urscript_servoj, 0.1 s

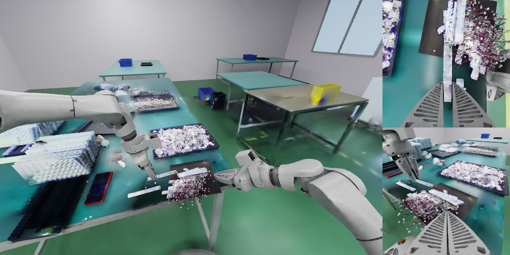R joints -81 -34 0 -134 13 -56 40, 355 -86 87, 54 62 -58, 75 -66 0, 0. L joints -22 57 106 -101 -47 51 -41, 391 196 50, 9 -24 -97, -94 -35 0, 18. Base. Camera -115 26 598, 87 0 -50, 0 -100 0
servoj([-1.4121, -0.5896, -0.0028, -2.3333, 0.2220, -0.9694, 0.6999]) # right
rq_move(255) # right
servoj([-0.3790, 0.9885, 1.8562, -1.7628, -0.8266, 0.8960, -0.7134]) # left
rq_move(216) # left
set_base([0.000, 0.000, 0.0000])

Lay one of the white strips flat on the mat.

servoj([-0.3847, 1.0051, 1.8625, -1.7718, -0.8162, 0.8861, -0.7243]) # left
rq_move(225) # left
